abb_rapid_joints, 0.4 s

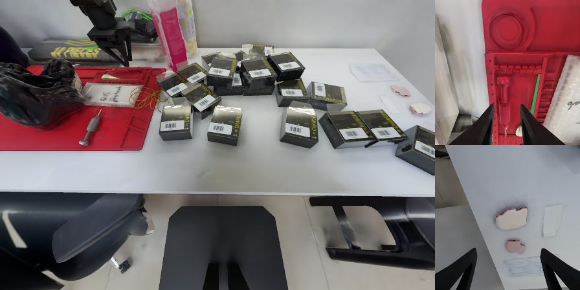R joints -102 84 99 -87 89 11 -83, 495 -557 82, 17 -2 -99, 14 99 1, 71. L joints 102 -31 -120 42 67 -80 -42, 675 315 47, 1 0 -100, -100 0 -1, 30. Torso joints 140. Base. Camera 220 24 299, 49 0 -87, 0 -100 0
T_ROB_R: MoveAbsJ [-101.7,83.9,98.8,-87.2,89.1,11.5,-83.0], vmax, fine, tool0;
T_ROB_R: g_MoveTo 71.4;
T_ROB_L: MoveAbsJ [102.2,-30.6,-119.6,41.8,67.3,-79.6,-42.5], vmax, fine, tool0;
T_ROB_L: g_MoveTo 29.8;
Set_torso [140.0];
Set_base [0.0,0.0,0.0];

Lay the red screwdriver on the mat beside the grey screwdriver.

T_ROB_R: g_MoveTo 72.0;
T_ROB_L: MoveAbsJ [99.8,-30.6,-117.2,40.6,66.6,-79.3,-45.0], vmax, fine, tool0;
T_ROB_L: g_MoveTo 21.3;
